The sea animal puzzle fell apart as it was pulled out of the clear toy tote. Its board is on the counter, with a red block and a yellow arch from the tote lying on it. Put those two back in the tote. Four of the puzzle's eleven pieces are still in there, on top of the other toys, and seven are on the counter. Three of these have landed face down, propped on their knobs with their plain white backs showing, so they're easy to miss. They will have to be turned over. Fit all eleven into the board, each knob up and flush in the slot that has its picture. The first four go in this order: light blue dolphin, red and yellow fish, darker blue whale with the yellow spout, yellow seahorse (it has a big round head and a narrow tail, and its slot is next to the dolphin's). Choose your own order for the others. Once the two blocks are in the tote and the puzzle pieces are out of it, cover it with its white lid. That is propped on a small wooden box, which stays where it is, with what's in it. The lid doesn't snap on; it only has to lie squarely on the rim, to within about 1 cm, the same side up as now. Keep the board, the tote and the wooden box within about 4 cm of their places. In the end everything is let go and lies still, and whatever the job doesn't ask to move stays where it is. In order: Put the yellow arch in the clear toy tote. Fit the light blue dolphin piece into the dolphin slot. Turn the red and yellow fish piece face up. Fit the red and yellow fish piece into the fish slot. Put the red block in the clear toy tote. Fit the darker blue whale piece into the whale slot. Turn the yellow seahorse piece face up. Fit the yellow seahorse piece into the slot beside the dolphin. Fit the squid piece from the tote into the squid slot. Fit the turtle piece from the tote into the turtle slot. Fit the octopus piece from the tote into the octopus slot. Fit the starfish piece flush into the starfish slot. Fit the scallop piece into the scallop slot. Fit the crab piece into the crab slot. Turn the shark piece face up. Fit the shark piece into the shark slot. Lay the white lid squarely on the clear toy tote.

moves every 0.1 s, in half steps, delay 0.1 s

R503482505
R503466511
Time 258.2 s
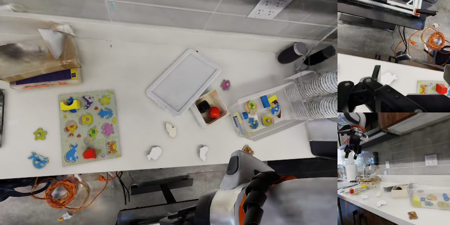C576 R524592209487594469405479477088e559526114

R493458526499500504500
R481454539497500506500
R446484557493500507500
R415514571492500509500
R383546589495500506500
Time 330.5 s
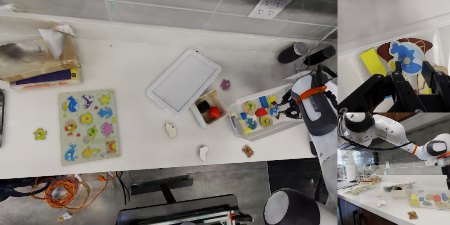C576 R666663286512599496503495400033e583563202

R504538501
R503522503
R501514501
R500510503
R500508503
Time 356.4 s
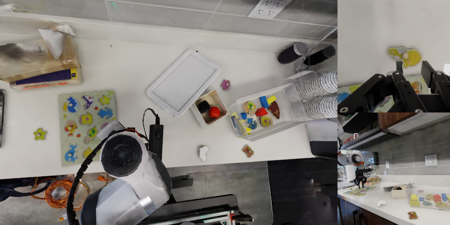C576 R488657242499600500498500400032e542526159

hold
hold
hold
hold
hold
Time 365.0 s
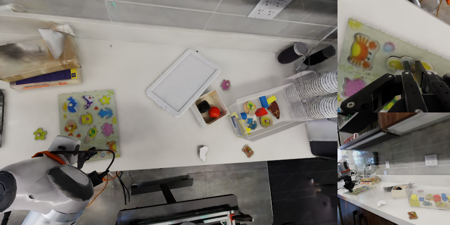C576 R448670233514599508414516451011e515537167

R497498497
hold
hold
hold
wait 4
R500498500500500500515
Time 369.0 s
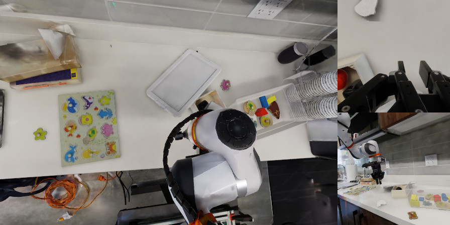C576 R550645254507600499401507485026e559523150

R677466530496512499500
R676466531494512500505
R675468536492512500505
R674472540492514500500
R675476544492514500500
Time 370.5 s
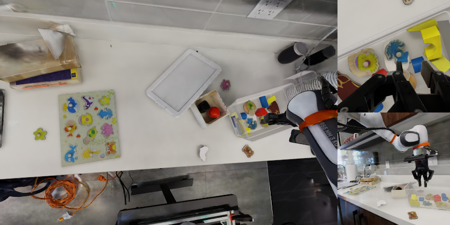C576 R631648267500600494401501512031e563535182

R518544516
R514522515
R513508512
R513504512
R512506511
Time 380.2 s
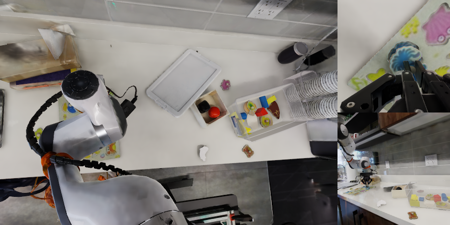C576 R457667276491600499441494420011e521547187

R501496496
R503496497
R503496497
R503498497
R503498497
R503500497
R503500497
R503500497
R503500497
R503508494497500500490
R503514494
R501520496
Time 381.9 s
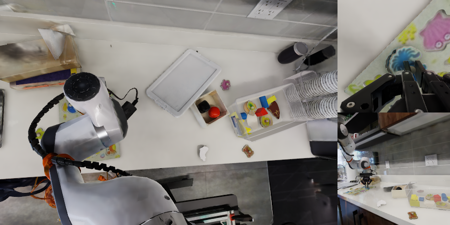C576 R458668274492600497440493420011e521547186

R493512510
R492510512
R492506512
R492504512
R498504509
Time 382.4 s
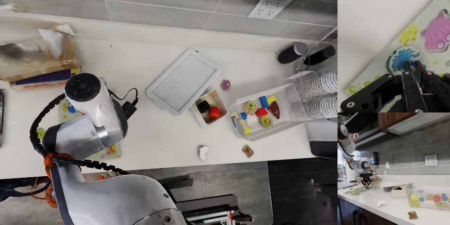C576 R458669274492600498440493420011e520547187

R500504506
R504504504
R506502500
R504500498
R503498497
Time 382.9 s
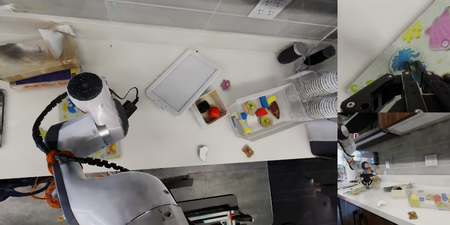C576 R458670275491600498441493420011e520548188

R503496497
R503496497
R503496497
R503496497
R503496497
R503496497
R503496497
R503496497
R503496497497500500515
R503496497497500500515
R503496497497500500515
R501496496499500499506
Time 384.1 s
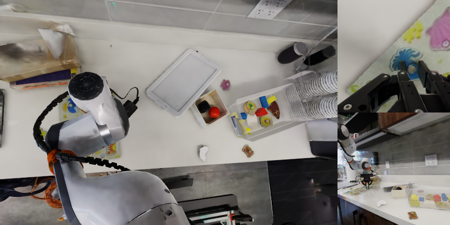C576 R459670275491600498440493420023e520548188

R500496494
R500496494
R500496494
R501496496
hold
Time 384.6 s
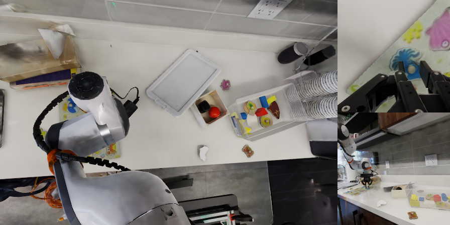C576 R459670275491600498441493420026e521548188

hold
hold
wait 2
R501484501
R504466504
R536446505500504500500
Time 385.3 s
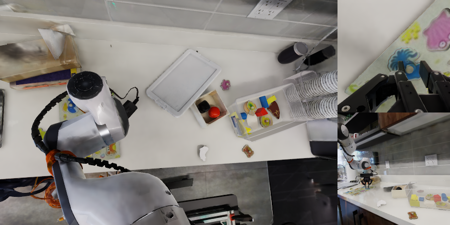C576 R459669274491600497441492420026e521547187

R566432508501506499500
R617436511501512499500
R656444506500516497500
R684456501500518497500
R694462496500516497500
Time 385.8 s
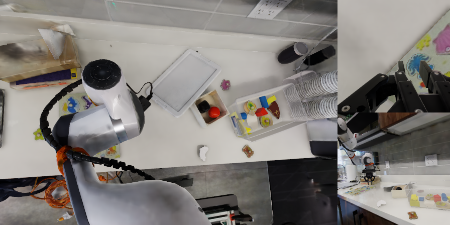C576 R473658278491600498435493424026e528541183

R692464492500516497500
R688464491501516496500
R684464490503516497500
R682464491503514497500
R682464494501514496500
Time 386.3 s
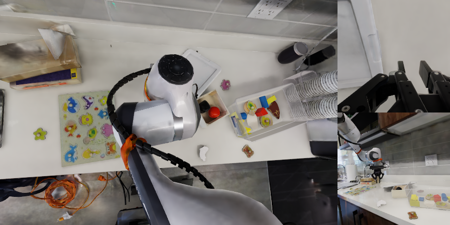C576 R509651280493600499426494433026e540533177

R683464497501514496500
R681464498501514496500
R680466500501514496500
R680466500501514496500
R679466501501516496500
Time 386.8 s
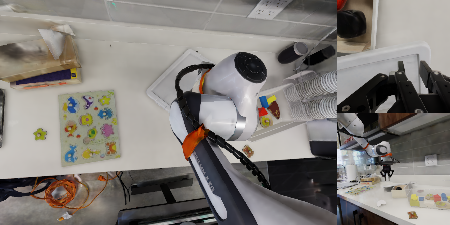C576 R543644282494600499418495443026e550530172

R679466504501516496500
R679464510500514494500
R681464517500514494500
R681464520500514494500
R685474524498514493505
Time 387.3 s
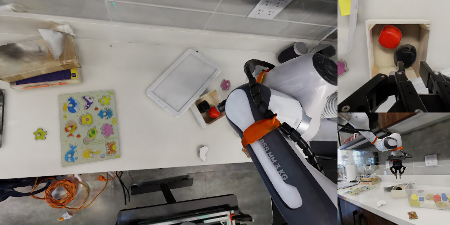C576 R577637281495600500412496453026e557529171

R687484528498516493505
R686502532498516493500
R686518535498516493500
R676546537498514496500
R665570538498514496500
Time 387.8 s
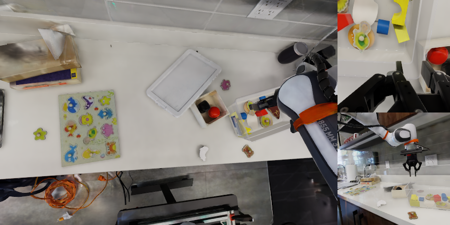C576 R611633282498600501406499465031e563533177

R627592535497510497500
R594604533497506497500
R557592532
R534576534
R524548533504498496500
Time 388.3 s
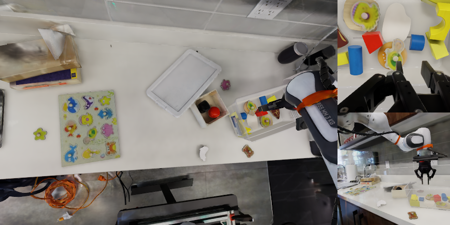C576 R629647283498600497404497471031e568541189

R519526530507498495500
R519514527507498495500
R517508523508498497500
R518510522507498498500
R517510520505498497500
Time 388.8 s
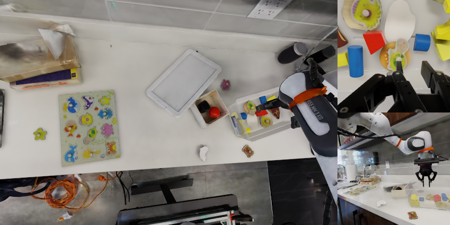C576 R630650284499600498404498471031e569544191

R515512516
R511510512
R506508508
R502504504
hold
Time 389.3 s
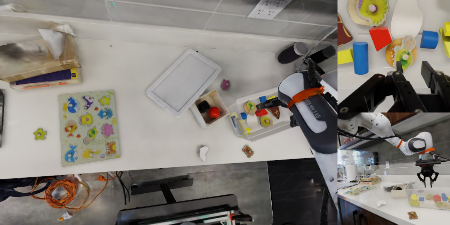C576 R632652286500600499405500470031e569545193

hold
R499496499
hold
R498498496
R498498496
R498498496
R498498496
R498498496
R498512496
R499526499
R499550499
R500570500
R501574501
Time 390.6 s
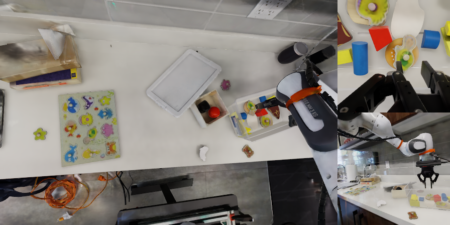C576 R632655287500600499405499470031e570546194

R503566500
R503550500
R500536500
R500522500
R500514500
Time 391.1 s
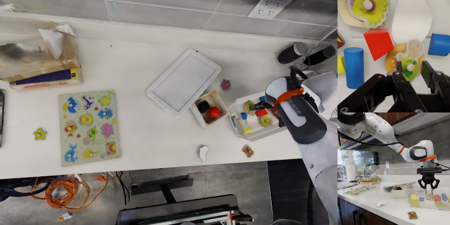C576 R632664287500600499405499470031e571550197

R500508500
R499506499
R499506499
R499506499
R499506499
R499506499
R499504499501500501469
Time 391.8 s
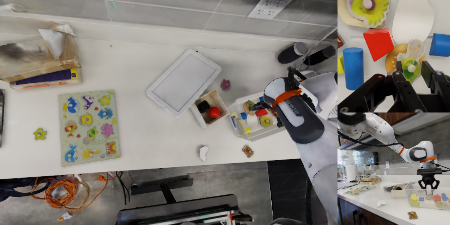C576 R632666287500600499405500470031e571550197

R499502499501500501469
R500500500500500500472
R500498500500500500483
R500498500500500500489
R500498500500500500489
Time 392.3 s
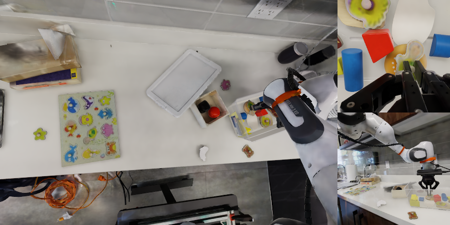C576 R632666287500600500405500470011e571550197

R500498500500500500489
hold
R500478500
R500458500
R494410497
R488366495
R465332485496504502490
R443314476496506502490
R402336466496512502490
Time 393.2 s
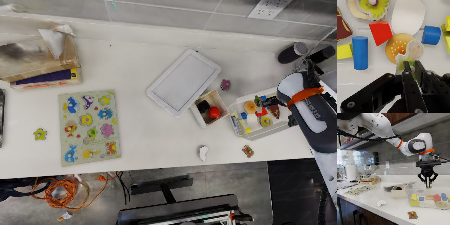C576 R630649288499600503405500470011e569544191

R367366456495514503490
R335426444495518503490
R319472435495520503490
R313512430496520504490
R315530434499522501490
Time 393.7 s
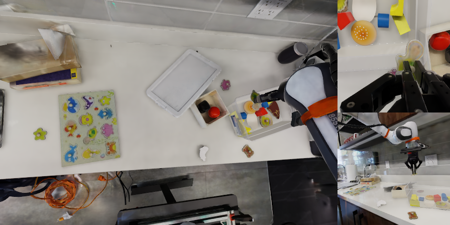C576 R604629285496600504403497477011e562532176

R319538435501522501490
R322538438503522500490
R324536439504520501490
R325534440504520501490
R328532443504522501490
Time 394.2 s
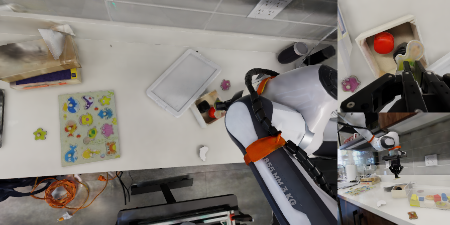C576 R568637278493600505401494488011e557526164

R330532444504522501490
R331532448506522500490
R333532450506522500490
R333534453506522500490
R333534455506522500490
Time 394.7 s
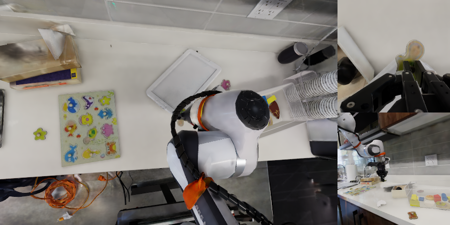C576 R533644270492599509400492498011e552525158

R333534458506522500490
R334536461504522501490
R332540465504522501490
R331546470503522500490
R330548471504522498490
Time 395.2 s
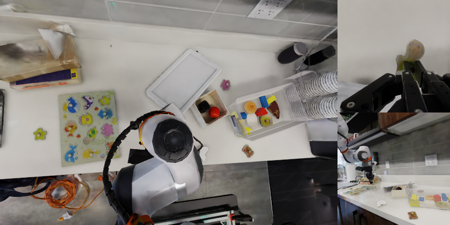C576 R499649261491599514401489509011e546525159

R326550476504522498490
R322548483506522500490
R321548487506522500490
R334546494504520498490
R347544497504518498490
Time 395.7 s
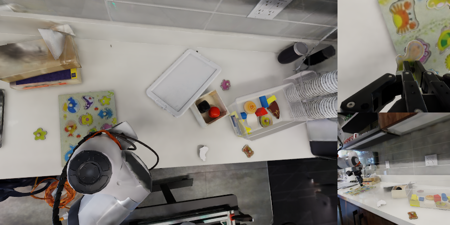C576 R466656252491598518403488519011e536529165

R379542507504516498490
R407540514503514497490
R446540521503510497490
R475542528501508496490
R490532529503506494490
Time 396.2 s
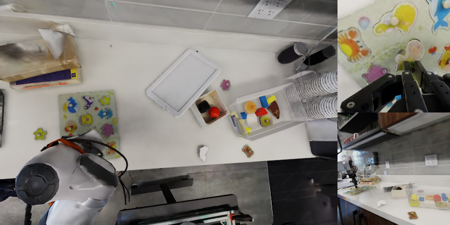C576 R446662249491598520404486525011e525534171

R497522527504506496490
R497514521504504496490
R497508516503504497490
R495506514
R496506513
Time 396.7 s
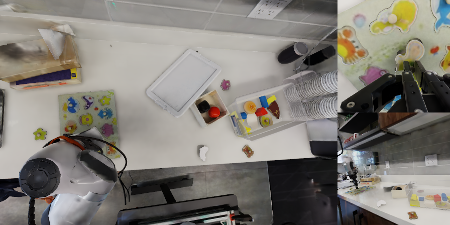C576 R446665251491598520404486526011e523536173

R498506511
R499508507
R502506504
R501502501
hold
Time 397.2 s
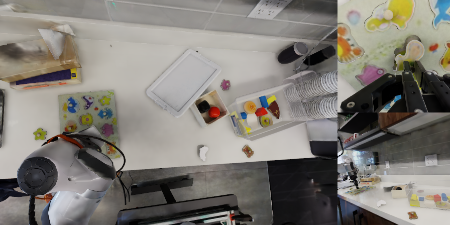C576 R445666252492597521405487527011e522537173

R504496498
R504496498
R505498497
R504498496
R503498497
R503496497
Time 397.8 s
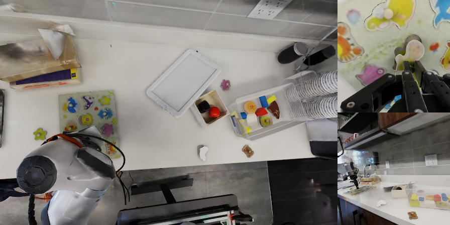C576 R445666253493598521405487528011e521538174

R501496499
R501496499
R500504497497502500490
R497512495494502500490
R496518496
R494524497
R491524498
R490520499
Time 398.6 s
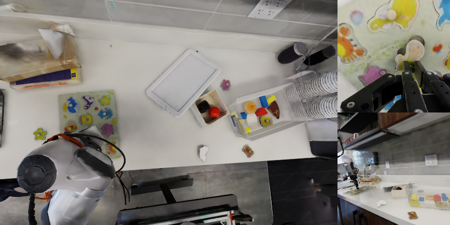C576 R446667252494598520405489528011e521538174

R489516501
R489512501
R490510502
R490510502
R490510502
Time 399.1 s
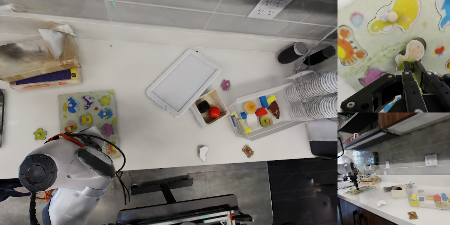C576 R446668252495598519405489528011e521538174

R493508502
R494504500
R497502497
R497502495
R497500495
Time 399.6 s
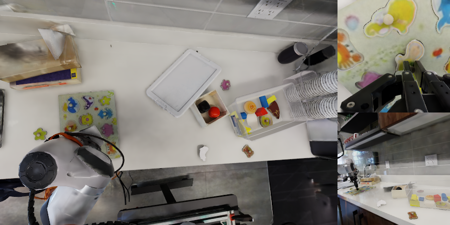C576 R445669252494598518405489529011e520539175

R498500496
hold
hold
hold
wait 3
R503500497
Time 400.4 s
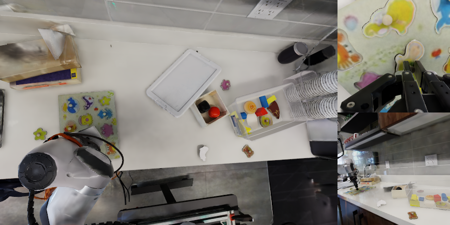C576 R444669251493598518405488529011e520539175

R503500497
R503500497
R503498497501500499516
R503498497501500499516
R504498498501500499516
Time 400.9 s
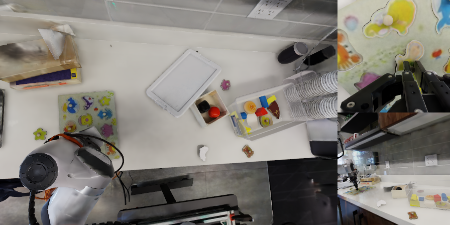C576 R444669251493598519405488529015e520539175

R503496500501500499506
R503496500
R503494500
R503496500
R504496501
R504496501
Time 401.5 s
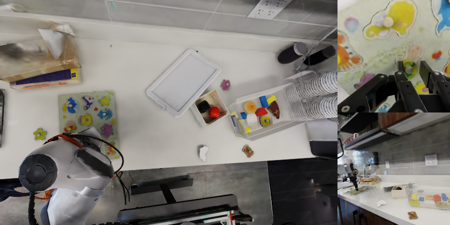C576 R444670251493598519405488528027e520539175

R504498501
hold
hold
hold
hold
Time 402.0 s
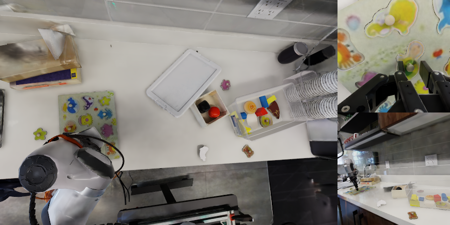C576 R445669251493598519405488529027e520539175

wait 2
R501482496
R503466494
R527448494500508500500
R552438493499516499500
R602442497497530497500
